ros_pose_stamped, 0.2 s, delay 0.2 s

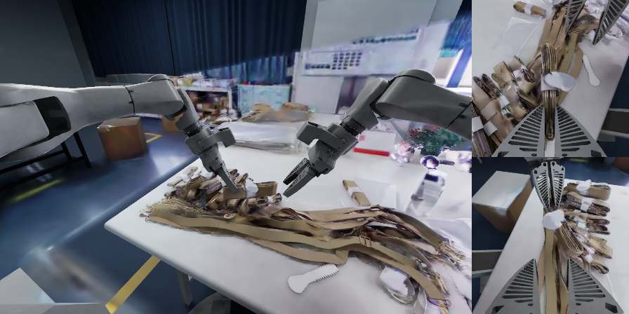R 262 -145 240, 11 53 -84, 97 -23 -1, 58. L 305 27 203, -3 -49 -87, -98 -15 11, 15. Base. Camera -239 24 608, 89 0 -46, -1 -100 -1
right_pose: {position: {x: 0.2615, y: -0.1451, z: 0.2396}, orientation: {x: -0.754, y: -0.594, z: -0.216, w: 0.179}}
right_gripper: {position: 0.0575}
left_pose: {position: {x: 0.3047, y: 0.0268, z: 0.2030}, orientation: {x: 0.743, y: -0.620, z: 0.151, w: 0.203}}
left_gripper: {position: 0.0148}
base: {forward: 0.0000, left: 0.0000, turn_left: 0.000}

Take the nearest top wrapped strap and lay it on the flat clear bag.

right_pose: {position: {x: 0.2546, y: -0.1254, z: 0.2350}, orientation: {x: -0.738, y: -0.614, z: -0.211, w: 0.186}}
right_gripper: {position: 0.0581}
left_pose: {position: {x: 0.2872, y: 0.0186, z: 0.2075}, orientation: {x: 0.688, y: -0.676, z: 0.166, w: 0.203}}
left_gripper: {position: 0.0000}
base: {forward: -0.0002, left: -0.0002, turn_left: -0.001}
